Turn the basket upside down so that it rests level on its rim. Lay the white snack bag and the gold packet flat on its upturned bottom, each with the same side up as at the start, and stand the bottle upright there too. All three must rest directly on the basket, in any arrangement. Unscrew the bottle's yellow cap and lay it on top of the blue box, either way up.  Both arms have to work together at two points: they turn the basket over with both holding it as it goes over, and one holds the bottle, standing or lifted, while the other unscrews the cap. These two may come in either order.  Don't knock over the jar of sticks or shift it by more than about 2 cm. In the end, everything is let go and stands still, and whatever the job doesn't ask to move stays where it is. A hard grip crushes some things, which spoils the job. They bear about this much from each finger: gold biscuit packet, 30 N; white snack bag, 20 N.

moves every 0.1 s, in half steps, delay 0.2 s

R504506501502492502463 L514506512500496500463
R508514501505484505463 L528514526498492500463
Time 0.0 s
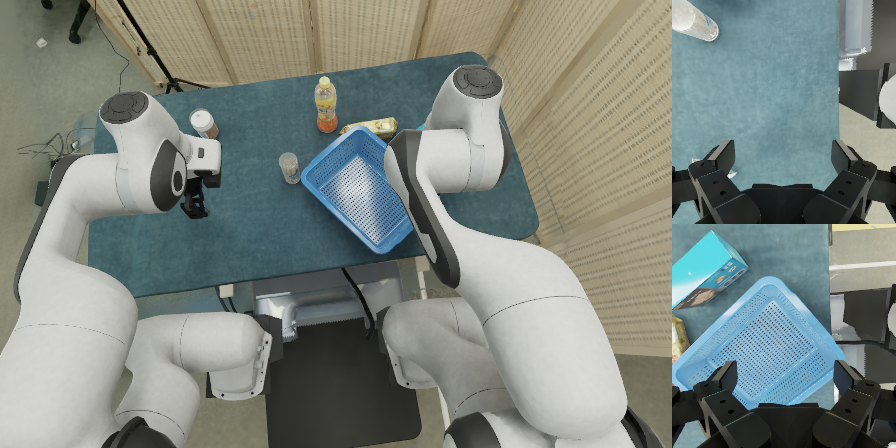C572 R547689340499600504504504400085e555608220 L422693328500600499506499400085e430608212

R512522500507478507466 L546522541496488499467
R512526498509474507475 L551526550496486497476
R510522499507478505484 L544520543498488498485
R514524500507480505493 L543520539498488500494
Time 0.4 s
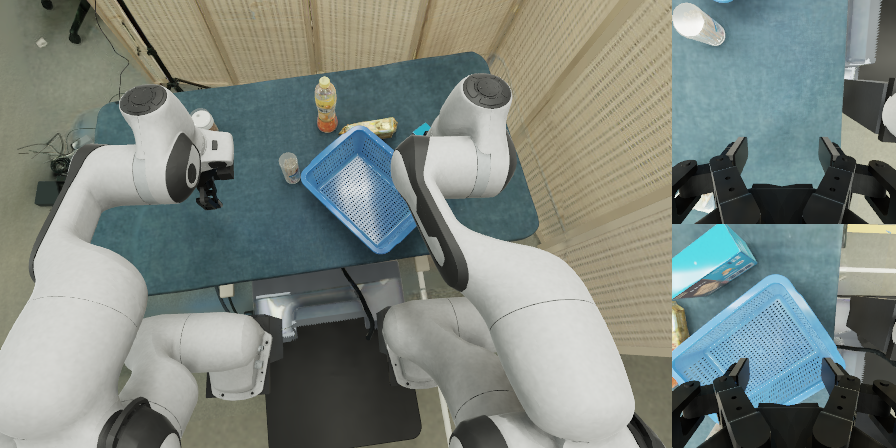C572 R549692340495600507517507402060e557609219 L428697334500600498512498401059e430605219

R514528500507478505500 L546520541496488499500
R518532501507478507500 L553524550496488499500
R510520498505486505500 L533518535498492498500
R512522500505486505500 L532516531500492498500
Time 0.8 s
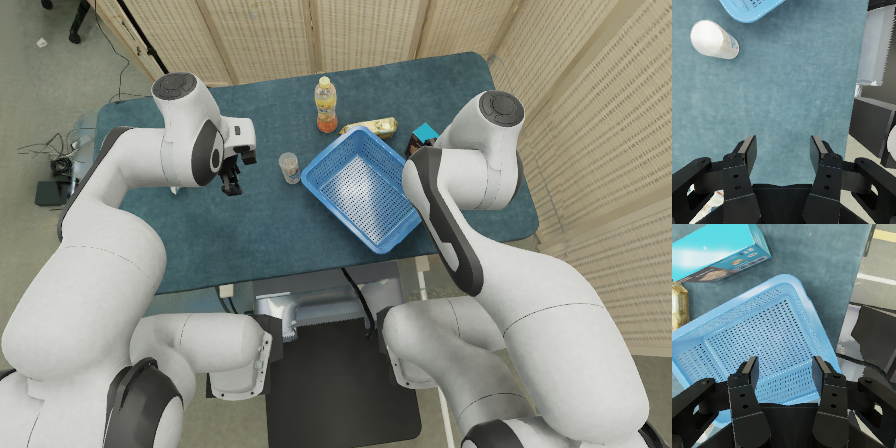C572 R551697340490599511532513406048e560610217 L438701342501600496521496402048e431602230

R514528500505480505500 L539516534498490498500
R522544499507478507500 L555528549496488499500
R514528502506486503500 L537520536496492499500
R512524504506486503500 L532516531498492500500
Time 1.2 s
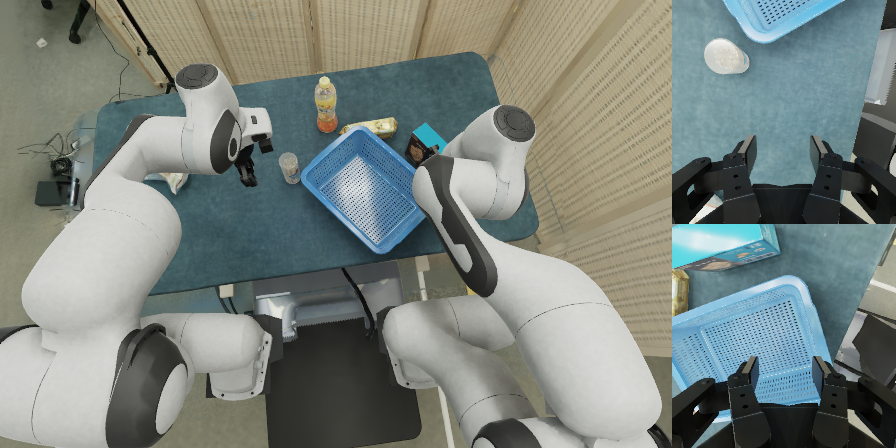C572 R554703340484598513543518412048e563611217 L446705349503600495528494404048e431600240

R514530502505480505500 L537514534500488500500
R522542501507478507500 L555528549498488500500
R516530500503486505500 L537524536498494498500
R512522502503486505500 L530516533498492500500
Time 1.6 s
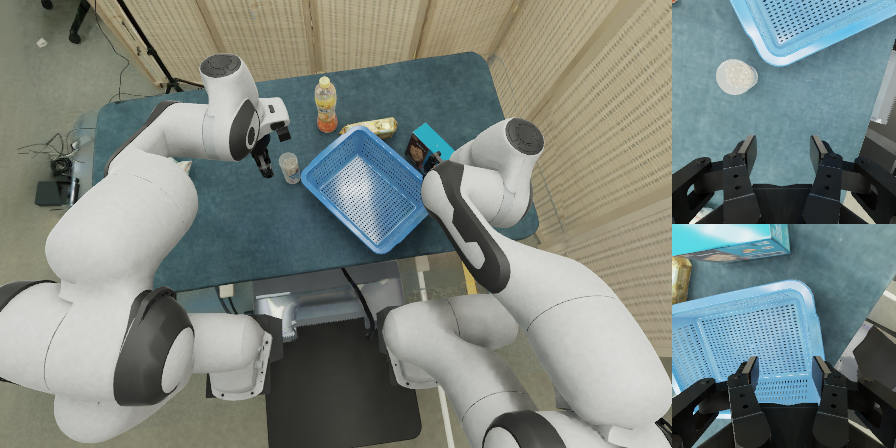C572 R558709340479597515554524419048e566610218 L454709356503600494535493406048e432600251

R518526503505480505500 L537514536498488500500
R526538502507476507500 L557526549496488499500
R516528500506486503500 L537524536496494499500
R512522502506486503500 L528514532498492500500
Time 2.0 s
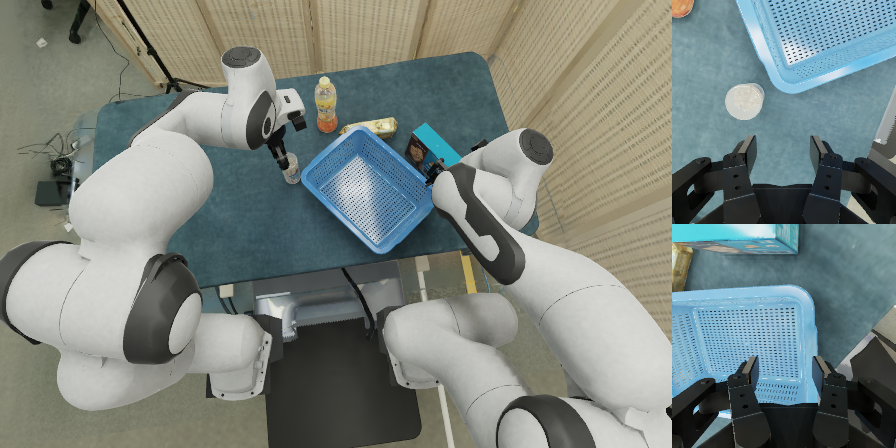C572 R561715340474595515563529428048e569609221 L462713363505600492541491409048e433601262

R516522500505480505500 L537510536498488500500
R524532500507478507500 L555522549498488500500
R518520503503486505500 L537522536498494500500
R508518503503486505500 L530514533498492500500
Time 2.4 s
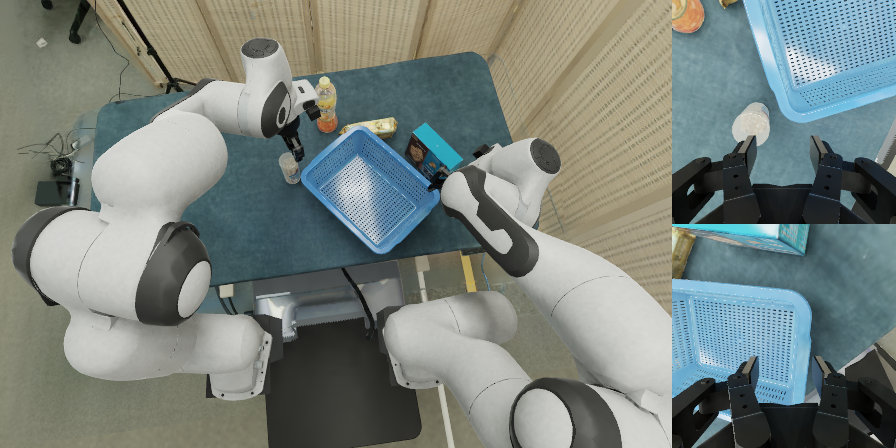C572 R565720339469594515571534438048e573609225 L470717371506599491547489412048e434604272

R508520501505480505500 L537512536498488500500
R516528502507478507500 L557522549496488499500
R510518503505486505500 L537520534496494499500
R501516504505484505500 L526514530498492500500
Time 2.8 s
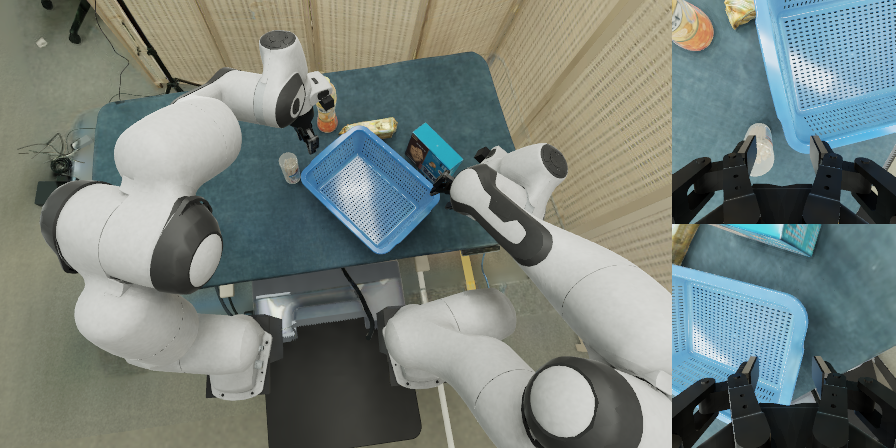C572 R567724339464592514577538449048e577608229 L479720378507599490553488416048e436607282

R497516504505480505500 L526510528498488500500
R500520502505480507500 L538520532498490500500
R501512504503488505500 L527518524498494500500
R497510504503486505500 L512514514498492500500
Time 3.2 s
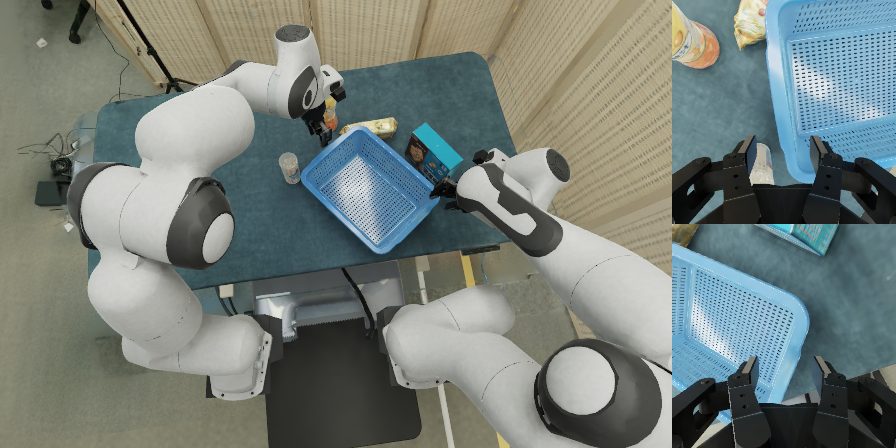C572 R567728339459590513582543461048e581608233 L486724385509599489559486420048e438612290

R498510502506484503500 L509514509498490500500
R498510502505484505500 L513522508496492499500
R500508502503488505500 L513520510498494500500
R498506502501490504500 L509512507498494500500
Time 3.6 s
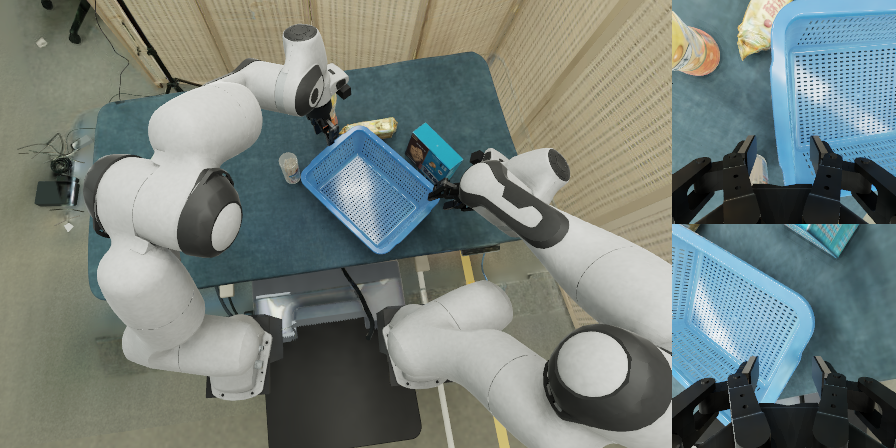C572 R567730340455588511584547472048e584608236 L489727387510599488563485424048e439615295

R500504502502494500500 L506506503
R500504502502494500500 L504510501500496498500
R500506500504490503500 L502514500500494498500
R498508500503488505500 L502518500498494500500
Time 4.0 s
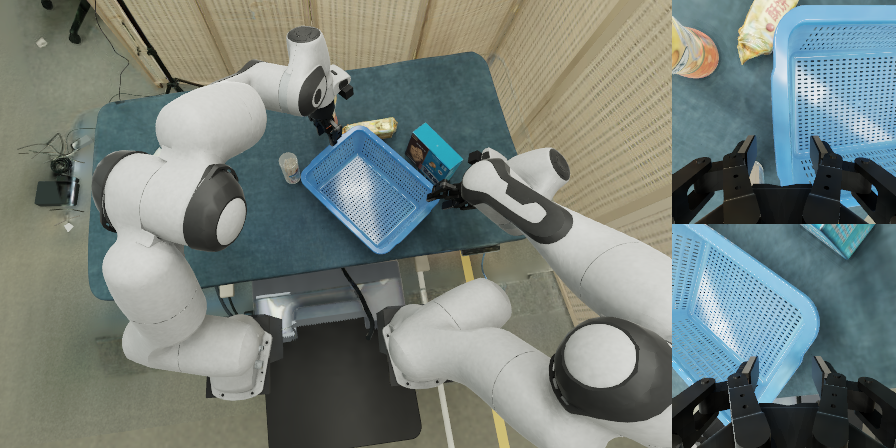C572 R566731340452587510585549479048e586609238 L490729388510599488566484426048e440617297

R500504502502494502500 L504512501
L504504503
hold
hold
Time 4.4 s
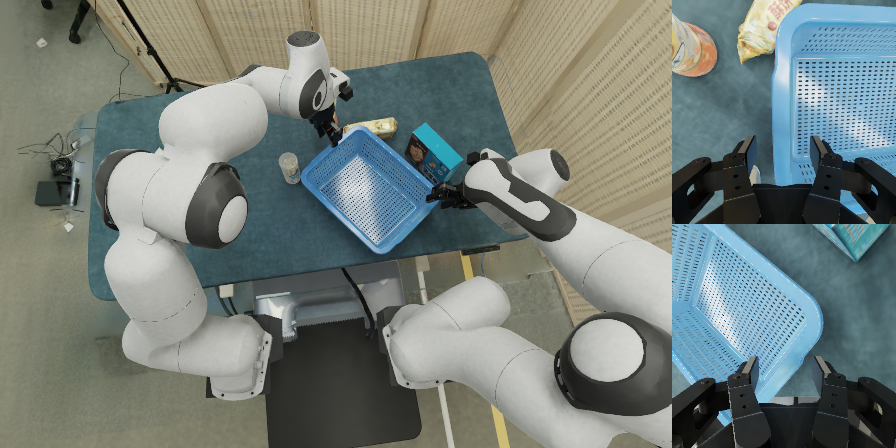C572 R566732340450586509585551485048e587609239 L491732388511599487568483428048e440618298

hold
hold
hold
hold
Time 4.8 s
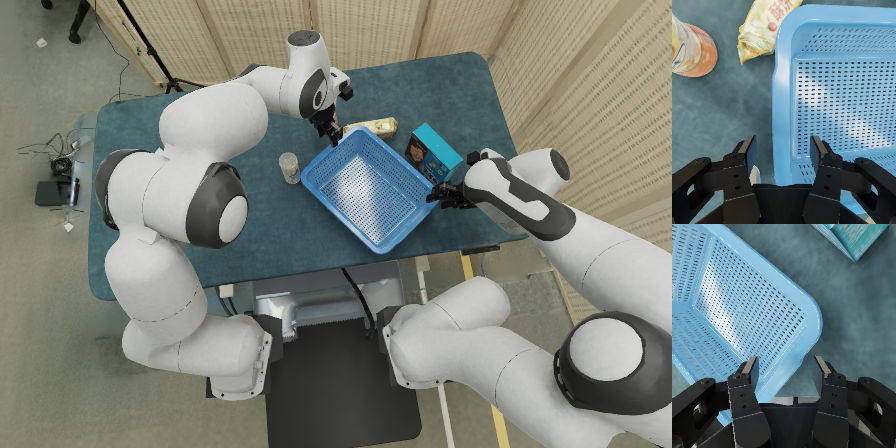C572 R566732340450586509585551484048e587609239 L491732388511599487568483428048e440618298

hold
L500508498500498500490
L499518496500498500490
L499536494502498498493
L501546492
L505548493
L507544495
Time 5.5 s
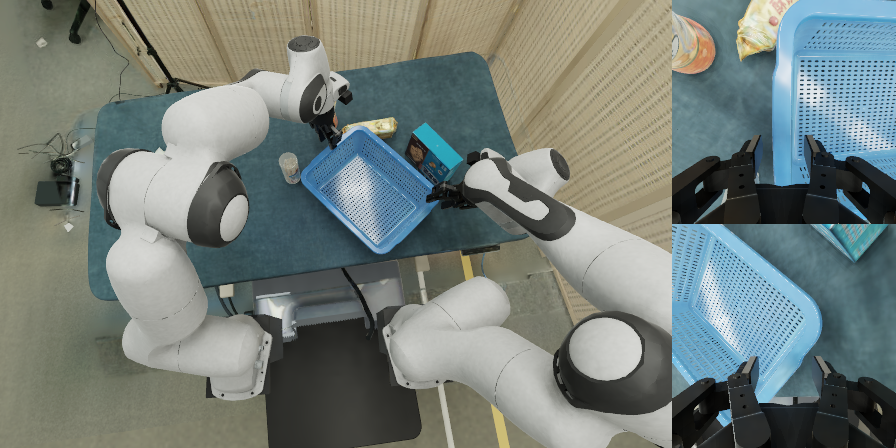C572 R566732340450586509585550484048e587609239 L490736387511599488569483429038e440619299

L506534499
L502526498
L500512500500500500462
L500504500500500500462
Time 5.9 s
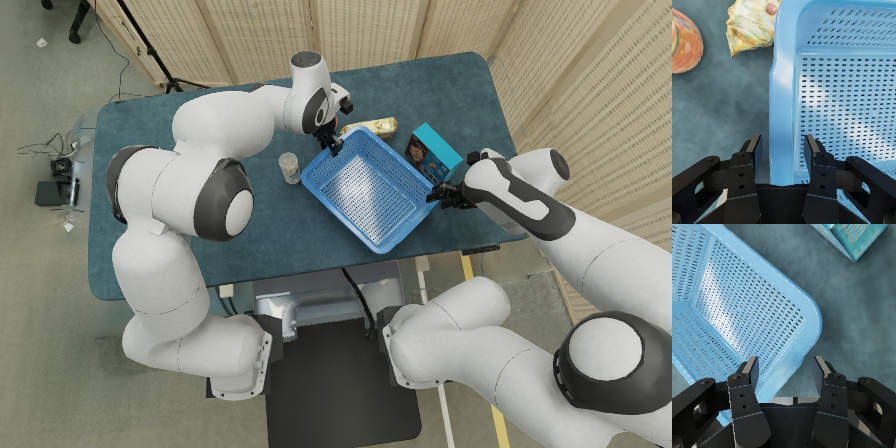C572 R566732340450586509585550484048e587609239 L491744386512599488569483429038e441621301

L500502500500500500465
L502502500500500500475
L494502489500492500483
L485502480500486500483
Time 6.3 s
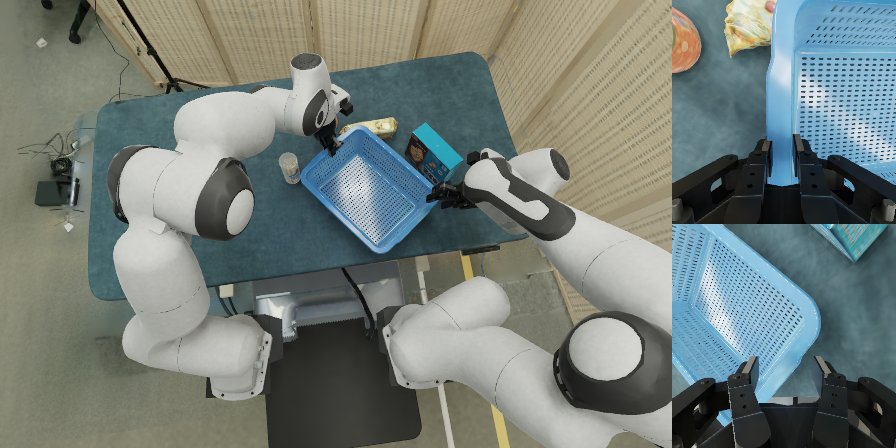C572 R566732340450586509585550484048e587609239 L491745386511599488569483429017e441621301

L470502457500474500483
L464502444500468500490
L463500436502466500490
L469500437502466500490
